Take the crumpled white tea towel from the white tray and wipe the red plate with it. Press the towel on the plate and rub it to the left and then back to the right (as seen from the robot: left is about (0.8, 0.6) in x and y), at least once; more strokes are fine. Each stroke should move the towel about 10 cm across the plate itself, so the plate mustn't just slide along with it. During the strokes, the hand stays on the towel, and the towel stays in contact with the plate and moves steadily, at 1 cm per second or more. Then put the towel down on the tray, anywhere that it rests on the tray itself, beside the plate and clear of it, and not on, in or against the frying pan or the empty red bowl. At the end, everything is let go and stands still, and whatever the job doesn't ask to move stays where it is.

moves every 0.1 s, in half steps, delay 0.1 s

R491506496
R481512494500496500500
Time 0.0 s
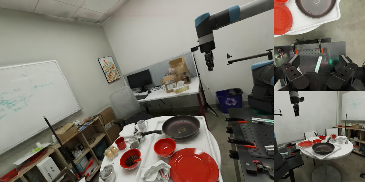C512 R606547423498600501562500579085

R452528481500492500500
R425544472500486500500
R389564458501480498500
R359582448501474498500
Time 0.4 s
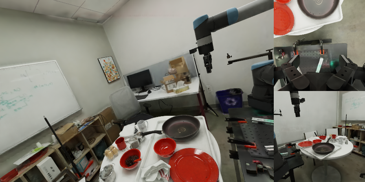C512 R601550422498600501559500581085

R337596438501470498500
R324604432499468497500
R317610429499468497500
R313612428499466497500
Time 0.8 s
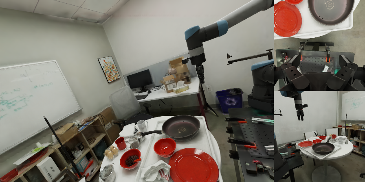C512 R583560415498600501550500587085

R312614427499466497500
R312614427501466498500
R311614424500466500500
R311616424500466500500
